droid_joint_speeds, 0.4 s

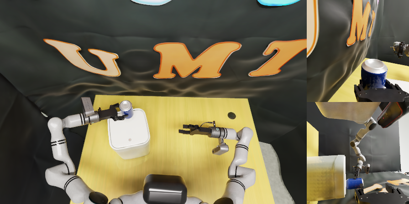R joints 39 94 -68 -33 -55 -111 -5, 355 -112 377, 0 98 18, 0 -18 98, 64. L joints -32 -76 66 61 72 89 -116, 452 204 366, 42 -84 -34, -90 -44 0, 63. Camera 33 15 1216, 49 3 -87, 4 -100 -1

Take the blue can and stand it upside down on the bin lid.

[0.00, 0.00, -0.01, 0.00, 0.01, 0.00, 0.00, 0.00, -0.01, 0.01, 0.00, -0.02, 0.00, 0.00, 0.00, 0.00]
